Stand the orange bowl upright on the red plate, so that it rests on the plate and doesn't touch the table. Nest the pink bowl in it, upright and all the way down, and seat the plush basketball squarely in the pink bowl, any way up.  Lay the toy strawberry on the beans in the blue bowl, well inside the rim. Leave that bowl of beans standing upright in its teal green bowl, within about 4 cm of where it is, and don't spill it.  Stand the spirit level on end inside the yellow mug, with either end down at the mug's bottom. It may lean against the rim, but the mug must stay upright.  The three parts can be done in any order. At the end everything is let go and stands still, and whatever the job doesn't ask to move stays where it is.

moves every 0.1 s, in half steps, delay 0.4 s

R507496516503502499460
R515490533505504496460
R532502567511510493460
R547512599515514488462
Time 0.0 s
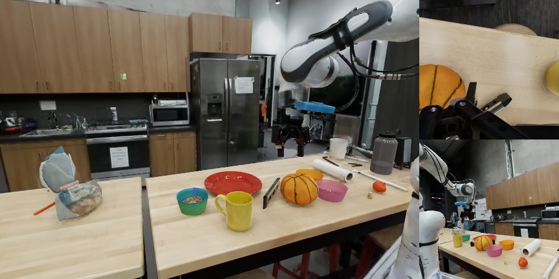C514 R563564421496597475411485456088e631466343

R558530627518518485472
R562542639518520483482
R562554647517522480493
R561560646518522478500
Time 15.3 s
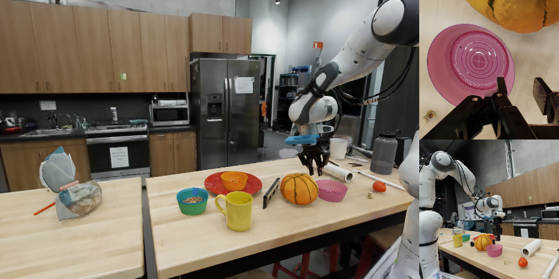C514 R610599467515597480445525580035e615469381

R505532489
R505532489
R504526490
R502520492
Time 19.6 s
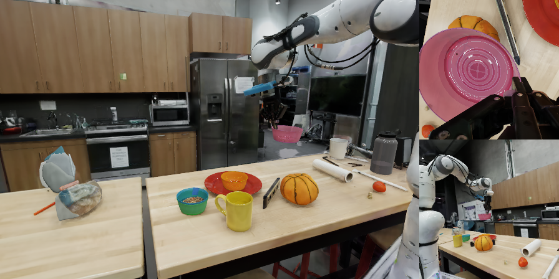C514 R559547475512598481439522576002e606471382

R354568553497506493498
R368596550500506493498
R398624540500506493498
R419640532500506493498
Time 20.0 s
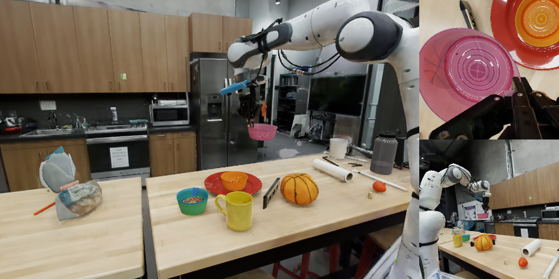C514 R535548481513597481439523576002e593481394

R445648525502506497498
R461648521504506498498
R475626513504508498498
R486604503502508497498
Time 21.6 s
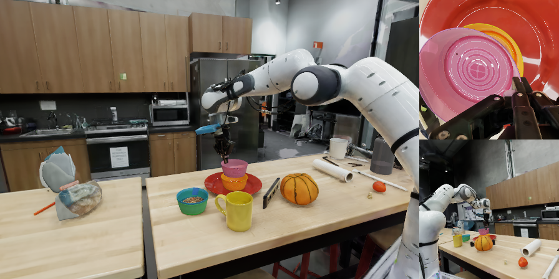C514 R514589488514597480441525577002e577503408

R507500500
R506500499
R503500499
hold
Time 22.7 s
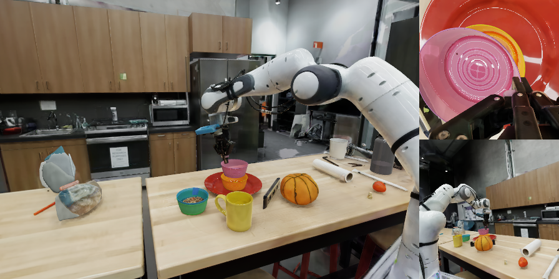C514 R515590487515597479442526577002e577503408

R492538514
R490536513
R489534514
R489534514
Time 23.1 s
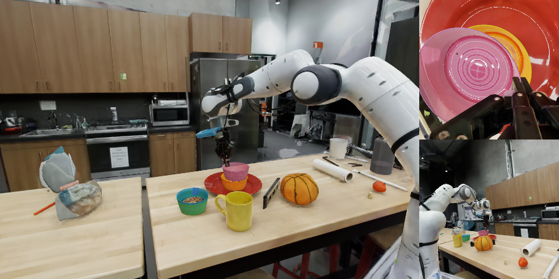C514 R516594486516596478442527577002e577503408

R489534514
R491528515
R491522515
R489518514
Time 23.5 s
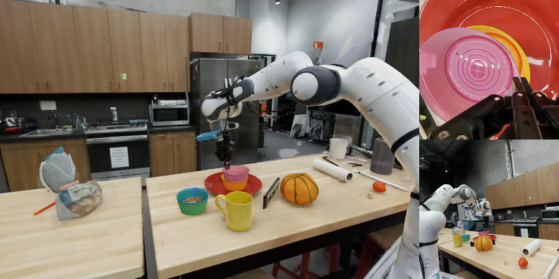C514 R516597486516596478442527577002e577503408

R489514514
R489514514
R490514513
R494510510
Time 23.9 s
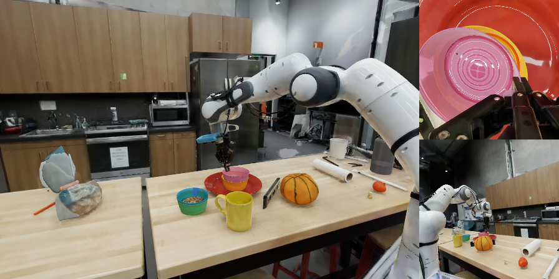C514 R516599486516596478442527577002e576504409

R496504507
R496500507
R497498505
R498498503
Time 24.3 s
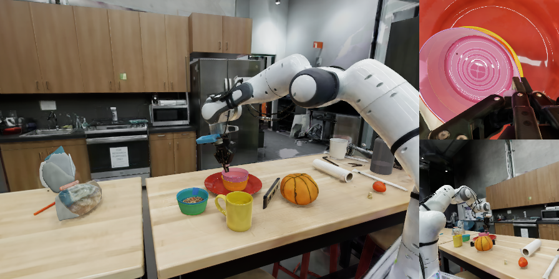C514 R515601487516597480442526577002e576505409

hold
hold
hold
hold
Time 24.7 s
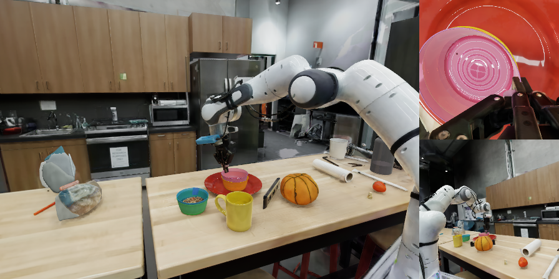C514 R515601488515597480442525577002e576505409

hold
R502498497
R502498497500500500532
R502498497500500500532
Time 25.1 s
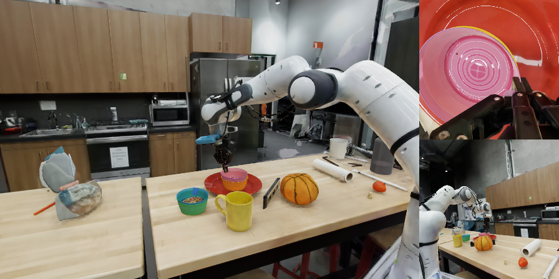C514 R514601488515597481441525577002e576506409

R502498497500500500529
R502498497500500500519
R502498497500500500510
hold
hold
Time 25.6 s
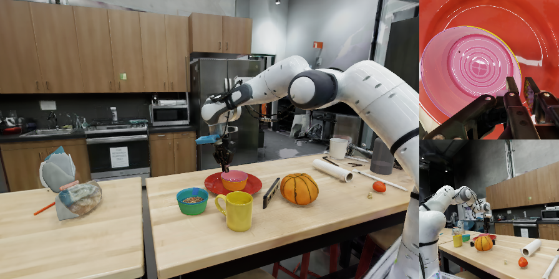C514 R514601488515597480441525577025e576506409

hold
hold
hold
hold
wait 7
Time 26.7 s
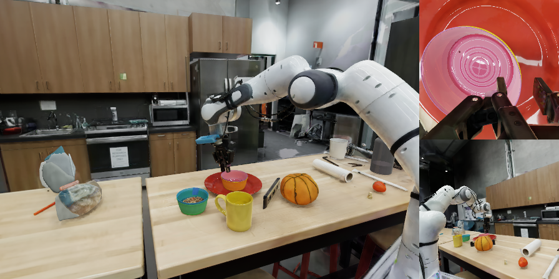C514 R515600488515597480441525577035e576505409

hold
hold
hold
R496480507500500500540
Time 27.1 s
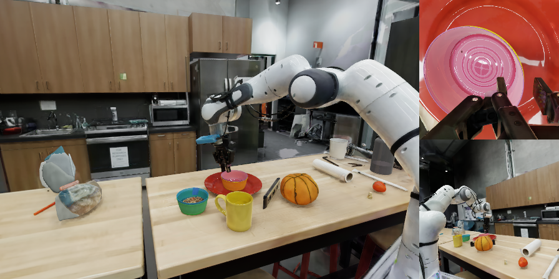C514 R515600487515597480441525577035e576505409

R491460511500500500540
R515432498503502502540
R540410485504506505540
R581410461506510506531
R613418436507512507521
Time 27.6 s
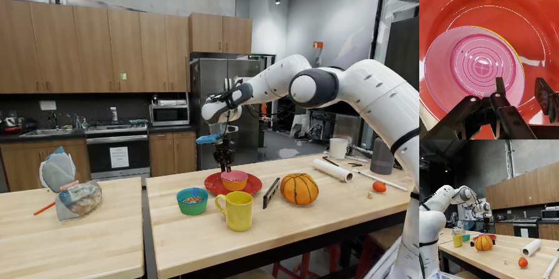C514 R515599487515597480441525577047e577503408

R633436418509514508512
R646450404510516511500
R651464396511516509500
R652472394513516510500
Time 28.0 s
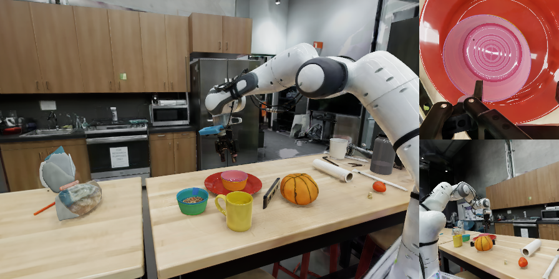C514 R522587487513598483443521580086e583493403

R649478395514516508500
R647480398515516509500
R645484402515516509500
R642486407517518511500
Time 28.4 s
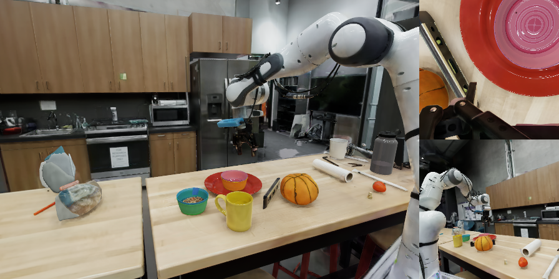C514 R543580476509599487448516584088e597476388

R638496414518518509500
R632504419518518509500
R604516437516516508500
R578526454515514507500
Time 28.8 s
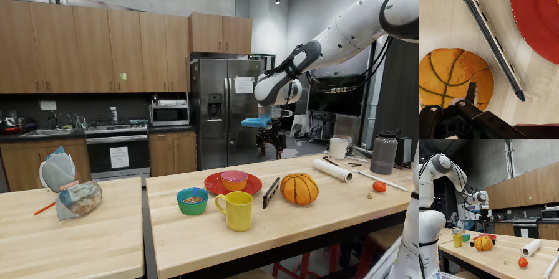C514 R565579462505599491453510588088e614467371

R541516479514510504500
R518506497511508502500
R504494512509508501500
R501486522507508500500
